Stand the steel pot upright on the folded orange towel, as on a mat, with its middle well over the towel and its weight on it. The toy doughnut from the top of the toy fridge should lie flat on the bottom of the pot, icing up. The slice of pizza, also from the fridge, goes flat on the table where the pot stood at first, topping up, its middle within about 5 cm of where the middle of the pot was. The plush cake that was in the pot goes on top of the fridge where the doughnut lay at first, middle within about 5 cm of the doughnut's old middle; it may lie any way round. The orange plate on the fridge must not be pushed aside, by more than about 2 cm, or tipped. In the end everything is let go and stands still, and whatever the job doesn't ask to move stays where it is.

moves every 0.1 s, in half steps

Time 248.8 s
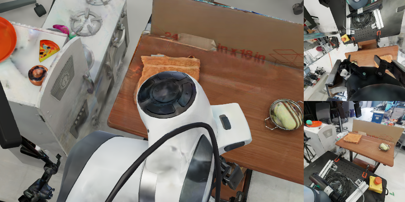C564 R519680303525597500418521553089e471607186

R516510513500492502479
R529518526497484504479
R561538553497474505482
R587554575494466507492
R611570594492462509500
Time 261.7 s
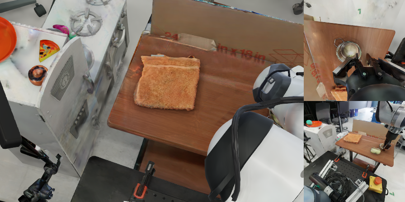C564 R586749354498600499481498402038e534612278

R508538510
R510526510
R510518512
R510514512
R510512512
R510512510
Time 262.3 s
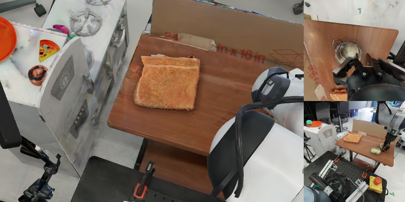C564 R586753354498600499481499402038e535613279

R510512510
R509512508501498496462
R505510505501498496462
R504506503499500496465
R502500500498500498475
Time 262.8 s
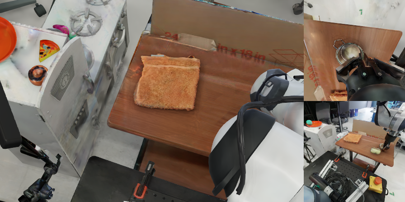C564 R587755355499600500482500402016e536615280

R502498500498502500484
R500496498500502500493
R497500495498502500493
R497500493498502500493
R497500495
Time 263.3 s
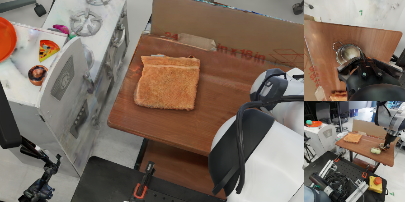C564 R587754356500600500482500402007e536615280

R497500493
R497500493
R497500493
R497500493
R497500493
R497500493
R497500493
R497500493
R497478495
R497456495
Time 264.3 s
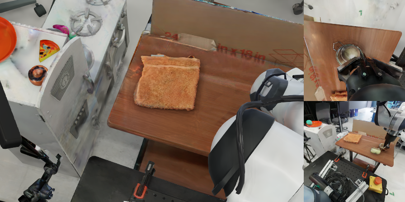C564 R587754355500600499481499402007e535614280

R473422503
R452392515502502500493
R402390531504506499493
R358402545504508499493
R326428550504510501493
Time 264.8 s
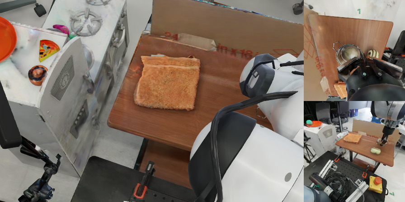C564 R575741359500600498478498402007e528607277

R312450551504510501493
R314464550504512501493
R323470550504514499493
R328470551506516499493
R332470555507516497493
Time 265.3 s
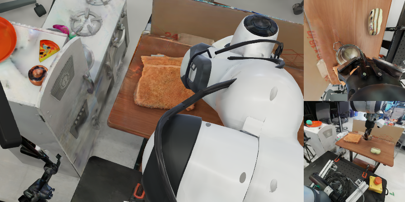C564 R539738367499600496470496405007e516602277

R333470558507514497493
R333472560509514498493
R341482557508514500493
R352488558508514500493
R379502555508512500493
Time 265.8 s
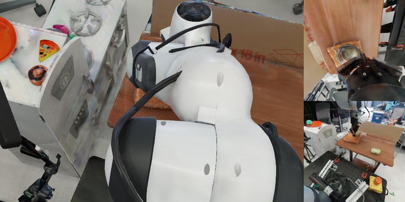C564 R508736374500600497462497407007e507602280

R399516555508512500493
R434532552508510502493
R459544549508508502493
R481546545507506504493
R492540541507504504493
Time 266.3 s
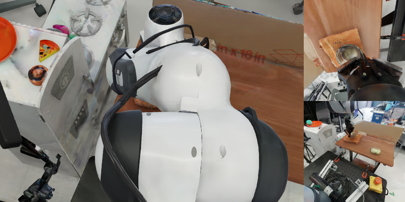C564 R497742376501600497458497410007e504604284

R496530540508502502493
R496520540508500502493
R494512540508500502493
R492508539508500502493
R492502537508500502493
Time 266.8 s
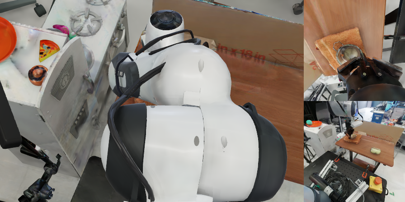C564 R498747376500600496457497410007e505607287

R494498538508500502493
R493496535508500502493
R493496535508500502493
R493496535508500502493
R494498529508500502493
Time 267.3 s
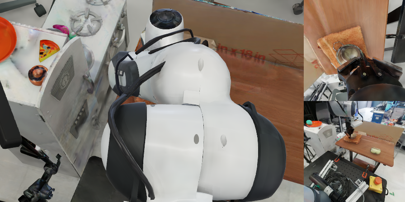C564 R497747379500600498457499410007e505608288

R496500522
R498502510
hold
hold
hold
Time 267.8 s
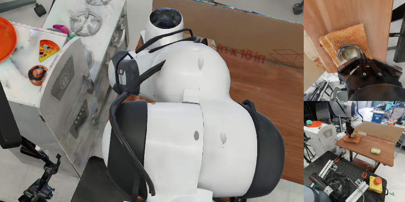C564 R497747381500600500457500410007e505608289

hold
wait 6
R500496498498500500523
R500496498498500500523
R500496498498500500523
R500496498498500500513
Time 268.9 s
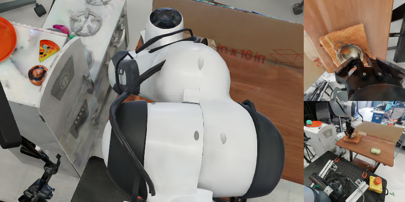C564 R497747381500600500457500410028e505608289

R500476498
R500456498
R482420496496502497500
R464390497495504497500
R419378498493508494540
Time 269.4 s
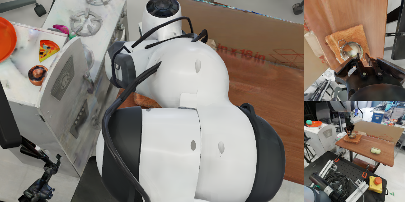C564 R495738382502600500456500410031e503605285

R380378500491512494540
R349392500489514494540
R336408501487516491540
R336426505486518489535
R340436512486520489526
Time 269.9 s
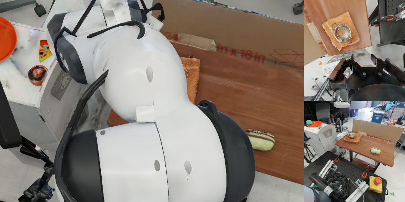C564 R467717382507600494447498415073e493602281

R341450519486520487517
R338462526486518489508
R332480531484518489500
R328494534486516491500
R329512537487514491500
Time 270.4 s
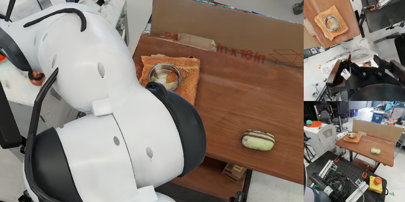C564 R436707383514598486438498421086e482609288

R331524539487512493500
R352542537491508496500
R370556535492506498500
R414568531494504501500
R447572528496504501500
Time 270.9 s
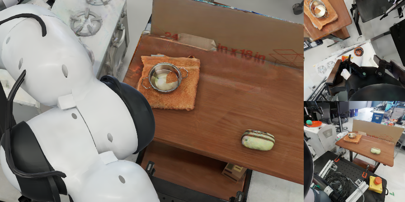C564 R411711385516597483435497424086e468624298

R477554524
R492534517
R497516514
R498508510
R501506506
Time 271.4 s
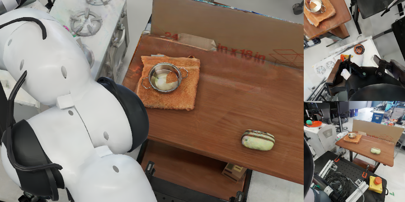C564 R409717387515597483434497425086e466630301

R502510502
R500512502
R500510502
R498506502
hold
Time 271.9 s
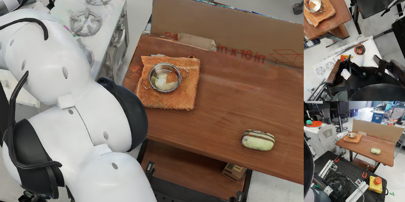C564 R409718388515597481434496425086e466632301

R496498499
R498496498
R500496498
hold
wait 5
R512512492498490502500
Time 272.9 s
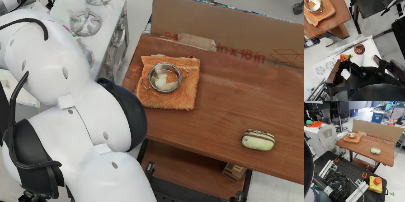C564 R408718388515597481434496425086e466633302

R520524484495482503500
R524544480495474505500
R524558480496470507500
R517560485499476506500
R513558488499484504500
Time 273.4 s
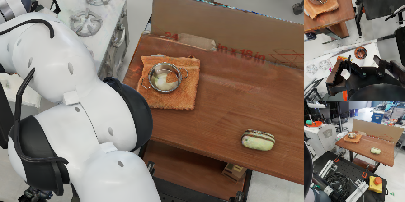C564 R412727386516597480446492416086e467633302

R506546491501492504500
R501542496501496504500
R498536500
R498532502
R497524504
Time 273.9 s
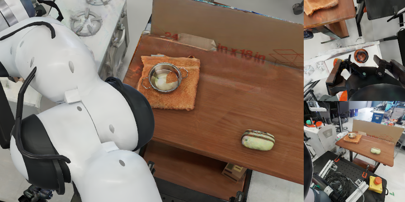C564 R412733384517596480448491415086e468633303

R497518505
R499512506
R499510506
R499510506
R497510505
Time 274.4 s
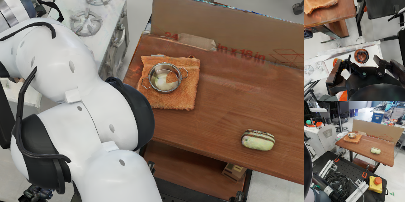C564 R412734385516597480448491415086e468633303

R499510504504500503460
R500506502502500502460
R500502500502500500460
R498498498500500500460
R498496498500500500460
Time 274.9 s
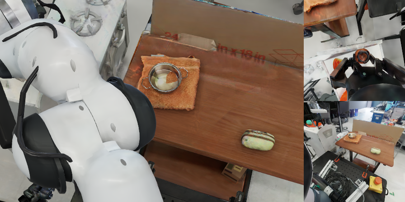C564 R412735385515597481448491415059e468633303

R498496498500500500460
R500496498500500500460
R502496500500500498460
R502496500
R502496500
R502496498
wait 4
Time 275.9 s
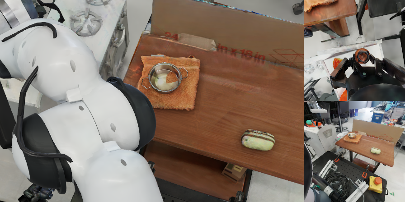C564 R412735385515597481449492415059e469633303

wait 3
R500478498
R500456498
R502412500
R504376501
R550376504
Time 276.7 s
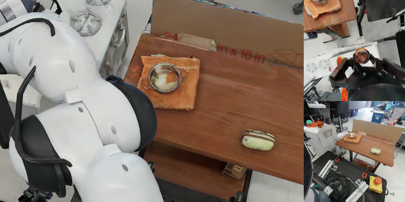C564 R413723385517597482448493415059e470628301

R599390506
R647436508497500505490
R677476503496500507490
R686508499498498510490
R680526498503496513490
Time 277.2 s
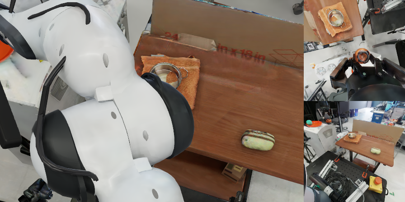C564 R442712389518597482448494415059e482616296

R673536494507496516490
R669538494511494518490
R664542495512494519490
R664542497514494519490
R657548499516494520490
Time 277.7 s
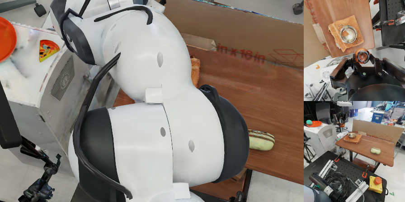C564 R477720390512599488450495413059e497608290

R653554503516494520490
R627560506516494520490
R604564509517494518490
R563562511515494515490
R532560513515494515490
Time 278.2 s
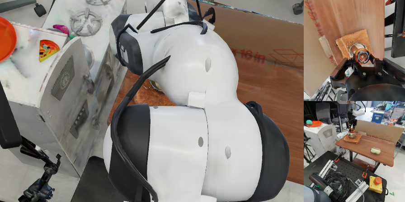C564 R502732388505600495453498412059e506607287

R503542517512496513490
R492526521508498512490
R487512522506498509490
R489506526507498507490
R489504526507498507490
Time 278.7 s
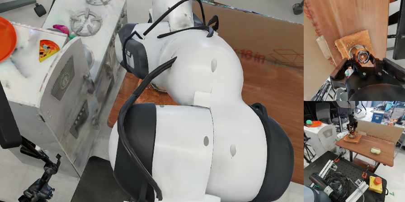C564 R503735388503600497454499411059e507607287

R489506524507500507490
R492506521505500507490
R495506515
R498506512
R500502508
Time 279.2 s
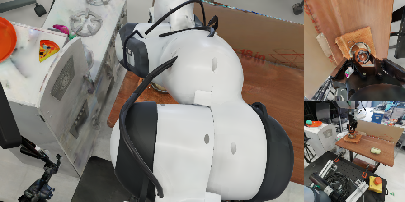C564 R502736390500600500454500411059e508608288

R501500506
R501498504
hold
hold
hold
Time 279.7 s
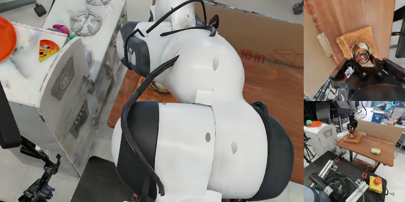C564 R502736391499600501454500411059e508609289

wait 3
R501500496
R501500496
hold
R496516497
R494532499
R494544499
R495550503
R498544508
R500536510
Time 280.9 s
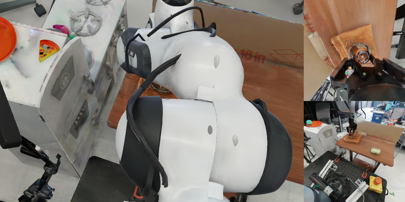C564 R500743389498600498454497411059e509611291

R503522513
R505510513503500495490
R507504514503500495490
R508502512503500495490
R508502510503500495490
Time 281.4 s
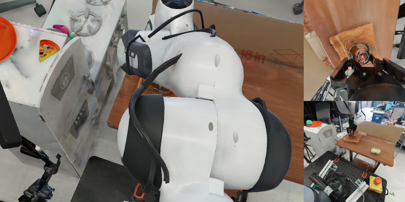C564 R500745390497600498454497411059e509613292

R508502510503500495490
R507502507503500495514
R505502507503500495509
R501502504503502496509
hold
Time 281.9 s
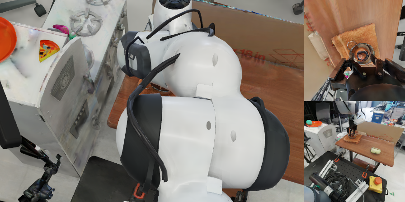C564 R501745391500600500455500411067e509613293

hold
hold
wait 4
R498480498
R498458498
R473426503500498500522
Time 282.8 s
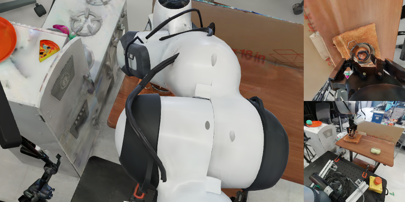C564 R501744392500600501454501411069e508612292

R446398503498498500522
R403384505496496501519
R370382506496496501509
R347394510496496501500
R339408510495496503500
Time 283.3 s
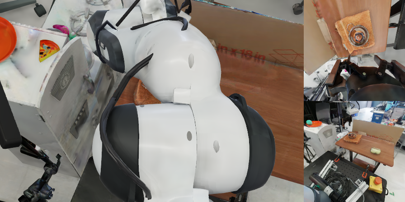C564 R482726396501600502457503410089e502608289

R336422514495496503500
R340432516493496503500
R341442521493496503500
R338454526493496503500
R334472532494498501500
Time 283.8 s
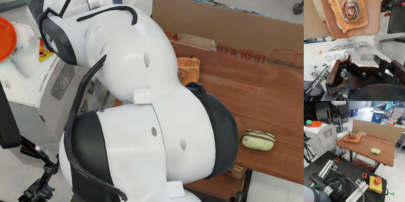C564 R451714399500600502460502409089e491610291

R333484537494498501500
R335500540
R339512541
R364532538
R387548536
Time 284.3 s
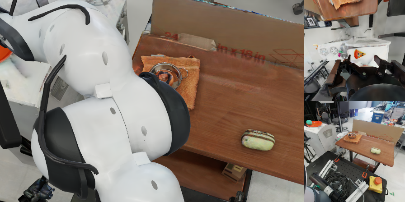C564 R420714403500600502461502408089e479621299

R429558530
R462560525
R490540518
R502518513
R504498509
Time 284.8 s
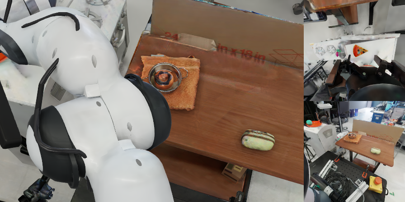C564 R413724406500600501460500408089e474631304

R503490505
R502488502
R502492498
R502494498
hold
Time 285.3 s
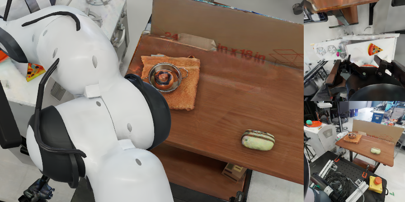C564 R413722407500600500460500409089e474632304

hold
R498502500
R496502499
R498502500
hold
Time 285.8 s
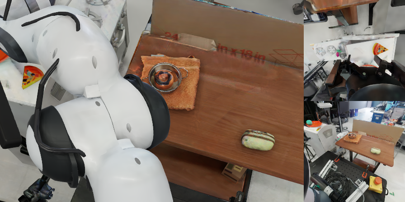C564 R413723407500600500460500409089e474632305

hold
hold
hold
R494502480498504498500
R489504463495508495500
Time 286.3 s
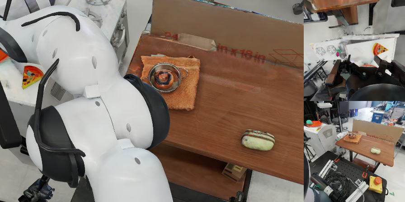C564 R413723407501600499460500408089e473632304

R480508429488520487500
R471512400486532481500
R470510388483540474500
R475508385482546470500
R489502404484544470500
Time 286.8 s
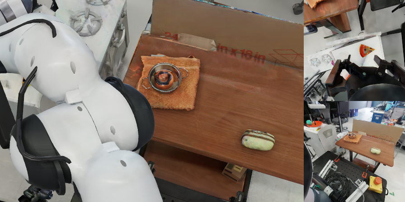C564 R406726390511598487445495417089e468632302

R497498424485542472500
R503492458491530482500
R506494483496522489500
R505498497499514496500
R506502501500510498500
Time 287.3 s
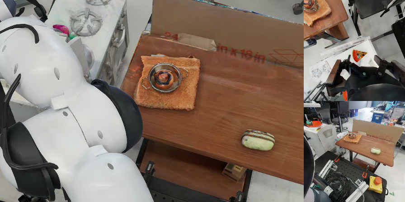C564 R406725382519596480435497424089e464633301

R504504501500510498500
R502504500500508498500
R500502500500506500500
hold
hold
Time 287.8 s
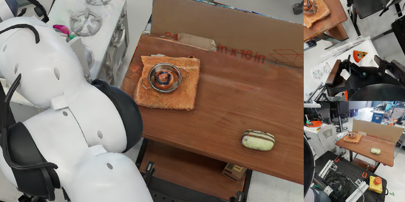C564 R406726383518596479432497426089e464633301

hold
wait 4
R502514498
R505530497
R505546497500496500500
R503556496
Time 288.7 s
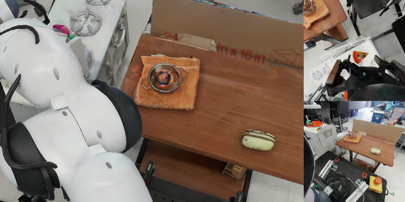C564 R407729382519596479432497427089e463634301

R500556498
R500550500
R502540502
R502530502
R504518503
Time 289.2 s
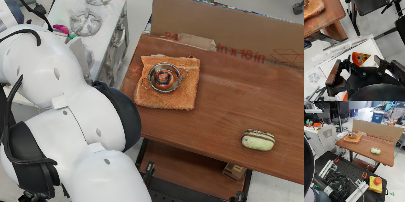C564 R406736382518596478432496427089e463637303

R504510503
R504506503
R504506503
R504506503
R504504503
